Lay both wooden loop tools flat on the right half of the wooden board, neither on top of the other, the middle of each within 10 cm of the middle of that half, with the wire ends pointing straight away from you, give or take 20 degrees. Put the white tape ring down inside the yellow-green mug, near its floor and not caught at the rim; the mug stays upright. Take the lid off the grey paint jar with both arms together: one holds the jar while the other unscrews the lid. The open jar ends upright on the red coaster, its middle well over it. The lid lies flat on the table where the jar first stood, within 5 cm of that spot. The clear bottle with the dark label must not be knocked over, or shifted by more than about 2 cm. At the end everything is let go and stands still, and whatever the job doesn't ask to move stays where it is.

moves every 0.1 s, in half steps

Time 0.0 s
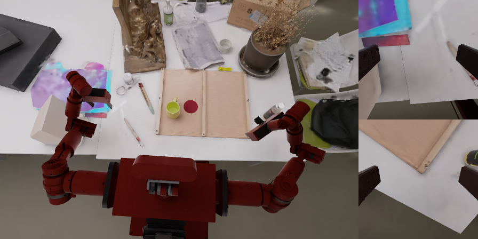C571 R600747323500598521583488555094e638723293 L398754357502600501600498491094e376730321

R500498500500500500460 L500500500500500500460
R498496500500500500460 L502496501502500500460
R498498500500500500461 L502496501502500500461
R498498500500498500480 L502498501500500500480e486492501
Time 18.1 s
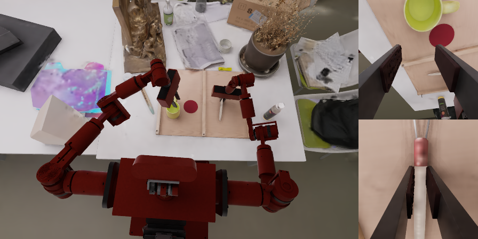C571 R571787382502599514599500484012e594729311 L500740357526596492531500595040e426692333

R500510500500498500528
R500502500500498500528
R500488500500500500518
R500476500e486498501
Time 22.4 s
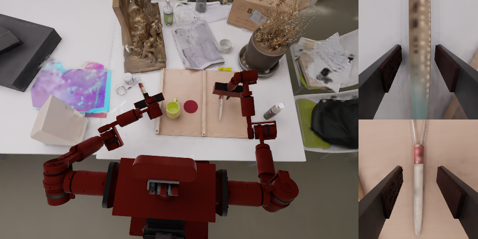C571 R572779382502599514599500485040e591727313 L455788378483592536591501541040e413737317

L500510500
L499510506
hold
hold
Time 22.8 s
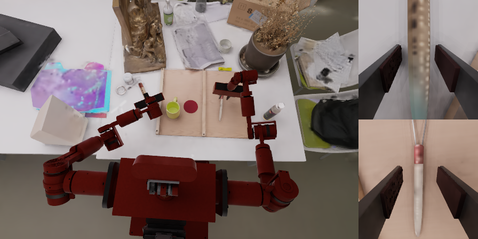C571 R572779382502599514599500485040e591727313 L455789378483592536591500541040e413737317

hold
L500500500500500500460
L500500500500500500460
L500500500500500500476
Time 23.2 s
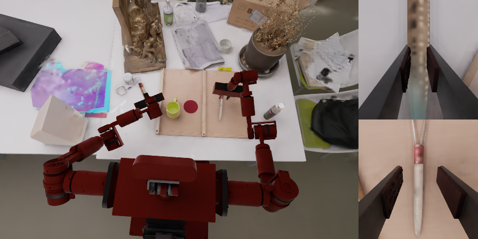C571 R572779382502599514599500485040e591727313 L455789378483592536591500541016e413737317

L500500500500500500485
L500500500500500500485
L500500500500500500485
L500488500
L500476500
L500472500
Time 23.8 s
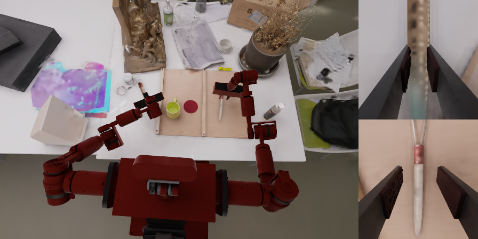C571 R572779382502599514599500485040e591727313 L454787378483592536591501542016e413736318

L500470500
L500470500
L500472500e510496500
L500472500e511496502
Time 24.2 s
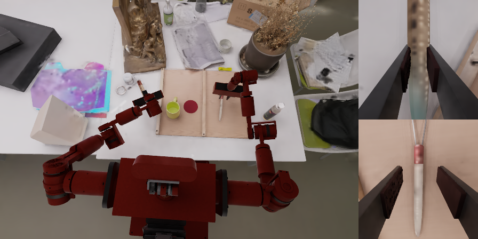C571 R572779382502599514599500485040e591727313 L454781378483592536591501542016e414735319

L502470500
L500482502
L500496502
hold
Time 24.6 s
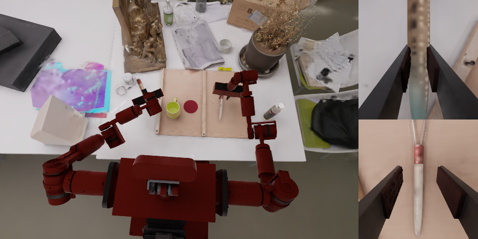C571 R572779382502599514599500485040e591727313 L454777378483591537591501542016e415733320

hold
L515490494498508499490e505494503
L551468480491530498490e513478513
L589442460485556497490e526458524
L610424443483572498490e534444529
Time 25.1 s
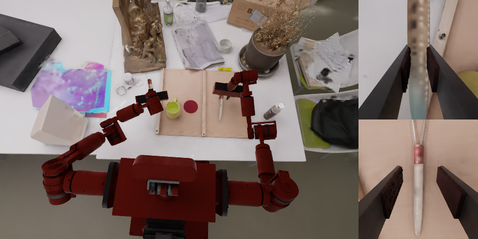C571 R572779382502599514599500485040e591727313 L467769372494595532599502513016e418728322

L605418431485576499490e535440526
L583428435488568501490e529446520
L549454455494544501490e519464512
L518480481498516500490e507486504
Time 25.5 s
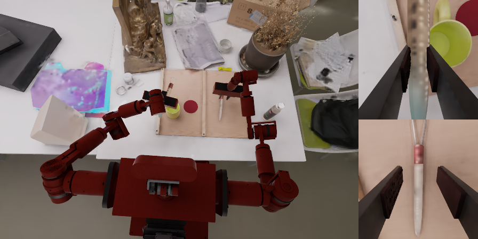C571 R572779382502599514599500485040e591727313 L482757361506597525596501473016e424719326

L503496497
hold
hold
hold
L510498489500510500490e500498500
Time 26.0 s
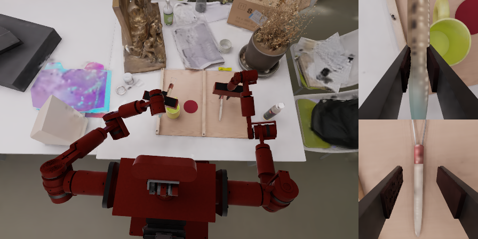C571 R572779382502599514599500485040e591727313 L482757360506597525596502471016e424718326

L532492461496534501490e507488502
L553484430493562504490e514478505
L560480407491578504490e518470508
L554480399491580504490e518468506
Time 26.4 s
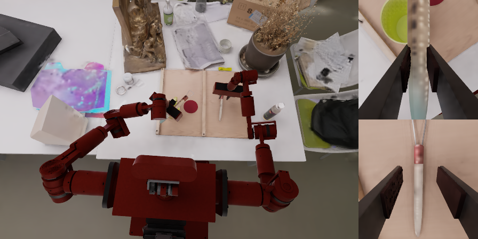C571 R572779382502599514599500485040e591727313 L492754345512598515572501431016e426714327

L538484411493570504490e515472504
L521492441497544503490e511482502
L509496477498516500490e504494501
L503498495
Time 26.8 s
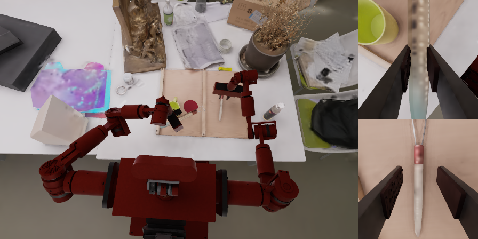C571 R572779382502599514599500485040e591727313 L496752335514599508551500414016e428711328

hold
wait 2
R496498499500502500500e496500501
R482492494499508502500e488498503
R465484490499514504500e481494505
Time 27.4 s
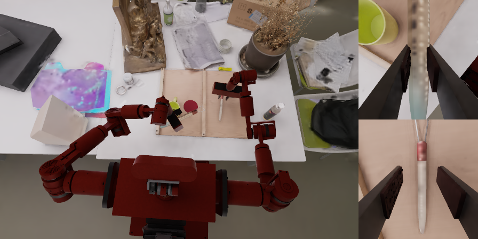C571 R569778381502599513598501480040e589727313 L497752335514599508551500414016e428711328

R451476483498518507500e472492505
R439470476496524507500e463490507
R429464470494530508500e454486507
R422458465492532510500e450484506
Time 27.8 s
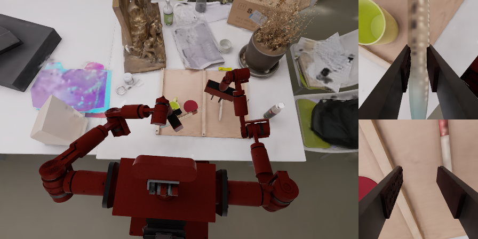C571 R556771375498600509592505461040e581725314 L497752335514599508551500414016e428711328

R418454460490534511500e448482504
R419452454490536509500e445482503
R420452449489536507500e444482499
R423452446489536505500e446482499
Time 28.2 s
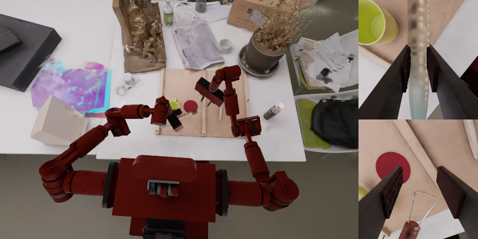C571 R539761365494600503577506436040e570722314 L497752335514599508551500414016e428711328

R431454445489534505500e448482496
R438456447491532504500e451484493
R447460449490530502500e455484494
R456466455490526500500e462484495
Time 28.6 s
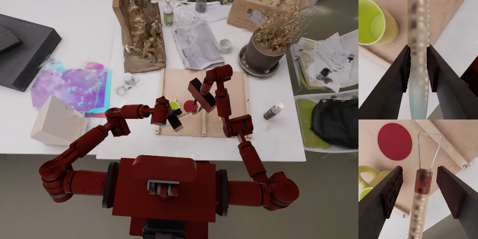C571 R527753354492600497559502419040e561718313 L497752335514599508551500414016e428711328

R464472461492520500500e469488493
R475480471496514501500e478492495
R486488483498508500500e487496497
R494496493e494496499
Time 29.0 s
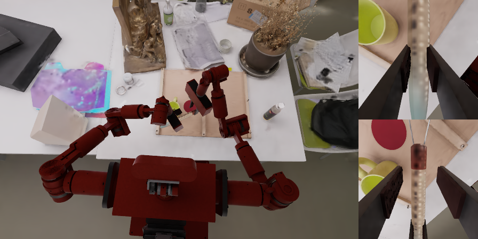C571 R522749349491599495551500414040e556717312 L497752335514599508551500414016e428711328

hold
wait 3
R486520495e494512491
R463556482e481534472
R459564475e477540466
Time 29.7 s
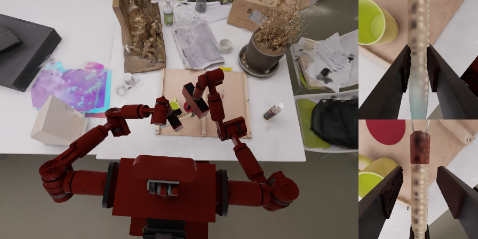C571 R518756347491599494551499414040e554720310 L497752335514599508551500414016e428711328

R478534485e488520482
R495508497
hold
hold
hold
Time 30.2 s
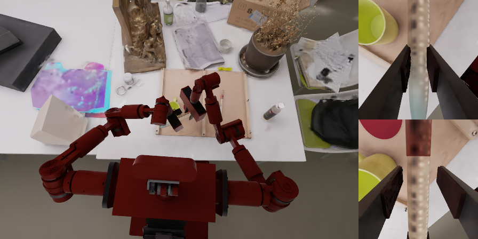C571 R516758345491599494551499414040e553723307 L497752335514599508551500414016e428711328

R500500500500500500460
R500500500500500500460
R500500500500500500476
R500500500500500500479
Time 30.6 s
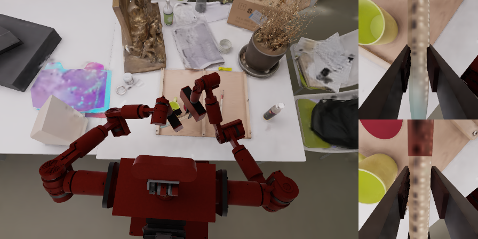C571 R516758345491599494551499414021e553723307 L497752335514599508551500414016e428710328

R500500500500500500479
R500500500500500500479
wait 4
L500500500500500500529
L500500500500500500529
L500488500500502500519
L500476500
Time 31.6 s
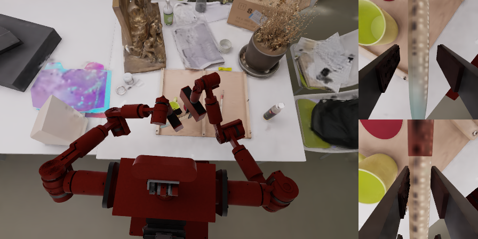C571 R516758345491599494551499414021e553723307 L497750335515599508551499414044e429710328

L500470500
L500470500
L500474500500500500466
L500478500500500500466
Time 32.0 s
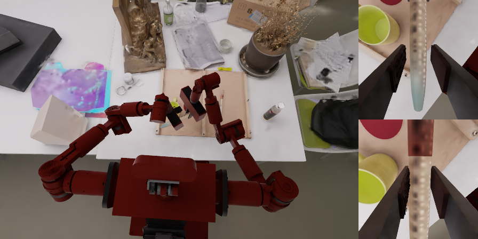C571 R516758345491599494551499414021e553723307 L497745335515599508551499414022e430706329

L500488500500500500481
L500496500500500500495
hold
hold
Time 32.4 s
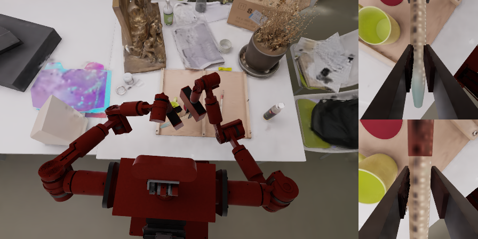C571 R516758345491599494551499414021e554723308 L497744335515599508551499414011e430705329

hold
R503502503e502500501
R513508513502494500490e511502503
R527514526504488501490e525506508
R542522537506482501490e538512511
R556530544508478498490e548514511
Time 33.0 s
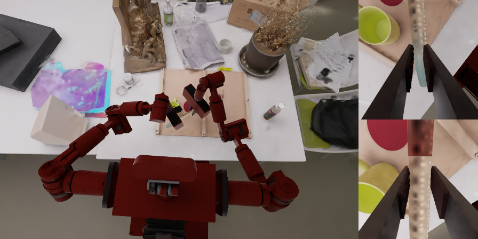C571 R523761352492600497560503420021e559724309 L497744335515599508551499414011e430705329

R568536551510474498490e556516511
R579540555512470497490e564518509
R589542555512468497490e572518507
R597544553511466495490e576518506
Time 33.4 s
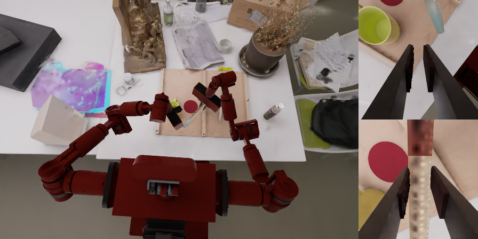C571 R540770363494600504578507438021e573728311 L497744335515599508551499414011e430705329

R605544551511466493490e579514502
R608542546508466492490e578512500
R610540539508468492490e577512496
R608538531508468492490e576512490
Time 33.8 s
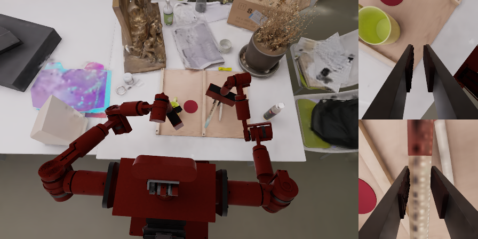C571 R562779372498600510592506461021e589730311 L497744335515599508551499414011e430705329

R605536524506470490490e571510487
R595530520504474491490e563506487
R584524515504476493490e554504487
R570520510505480495490e546504487
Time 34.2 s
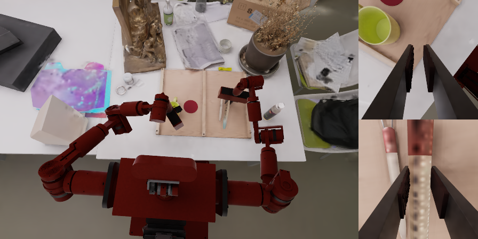C571 R581785376501599513598501480021e601732308 L497744335515599508551499414011e430705329

R553516506503488495490e533502490
R530508503501494498490e517500496
R511502502e506498499
hold
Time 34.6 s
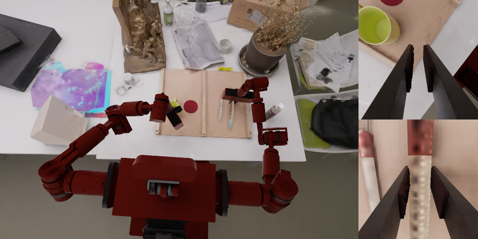C571 R587786377502599514599500484021e605732307 L497744335515599508551499414011e430705329

hold
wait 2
R500510500
R500518498
R500512498
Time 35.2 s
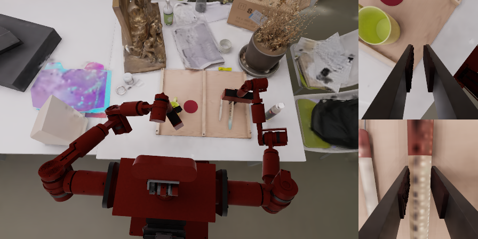C571 R586788377502599515599500485021e605733306 L497744335515599508551499414011e430705329

R500504500500500500523
R500500500500500500523
R500486500500500500516e486500503
R500476500e485496508
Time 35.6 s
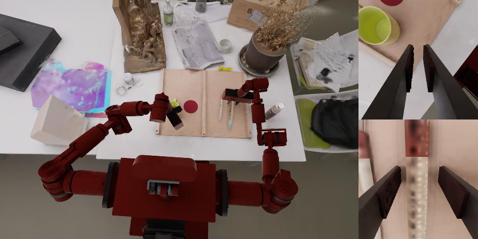C571 R587787377502599515599500484043e604733306 L497744335515599508551499414011e430705329

R498472500
R500476500
R499474502500500500540
R500472500500500500540
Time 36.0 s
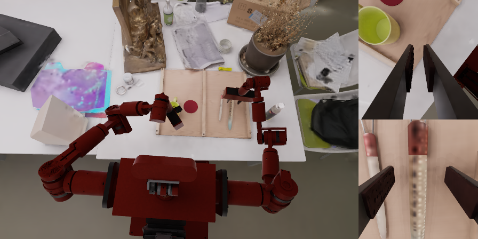C571 R587782377503599514599500485069e604732308 L497744335515599508551499414011e430705329

R500474500500500500534
R500488500500500500514e487498505
Re488502501
hold
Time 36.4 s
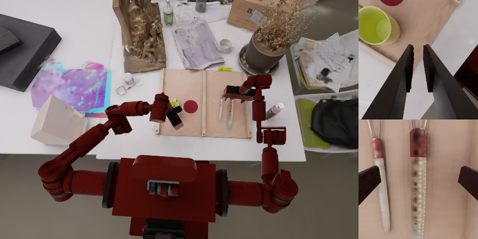C571 R587779377502599515599500485093e603731308 L497744335515599508551499414011e430705329

hold
hold
L495504514500496500500e496502501
L479510557500488498500e479508507
L452522608498476499500e458514512
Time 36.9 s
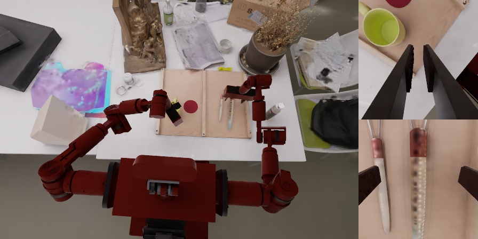C571 R587779377502599515599500485093e603731308 L494745343515598508556499417011e427706330

L415534650496464499500e438520517
L373546675496458499500e422524517
L329558679496454501500e411524515
L293568665495454505500e408524510
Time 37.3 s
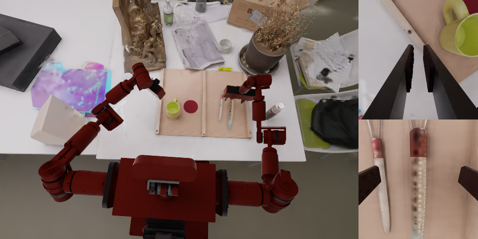C571 R587779377502599515599500485093e603731308 L465755378512599510578496437011e411711333

L272572637494456508500e411520505
L271568599494460508500e416516500
L293560562494468508500e427514497
L337546533496476507500e445508495
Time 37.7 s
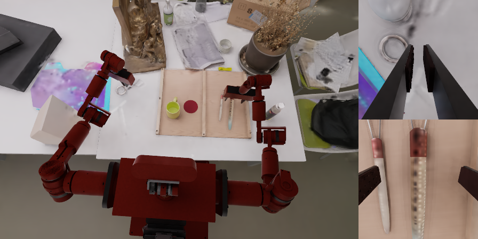C571 R587779377502599515599500485093e603731308 L419768397504600507592499460011e395714333

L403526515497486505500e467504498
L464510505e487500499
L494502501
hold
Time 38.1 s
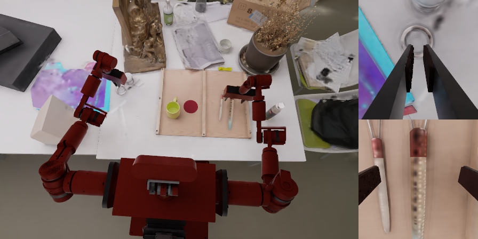C571 R587779377502599515599500485093e603731308 L411771398502600506593500464011e392715332

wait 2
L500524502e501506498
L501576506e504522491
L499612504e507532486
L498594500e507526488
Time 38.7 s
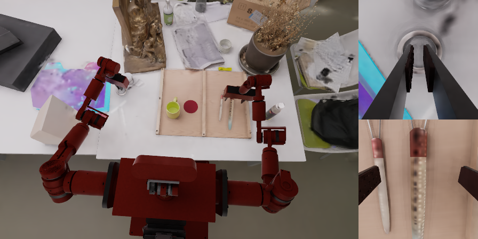C571 R587779377502599515599500485093e603731308 L411786400503600507593500464011e392719331

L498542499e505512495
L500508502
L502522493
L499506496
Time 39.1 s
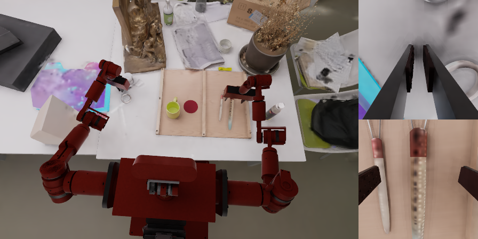C571 R587779377502599515599500485093e603731308 L411790400502600507593500464010e392720330

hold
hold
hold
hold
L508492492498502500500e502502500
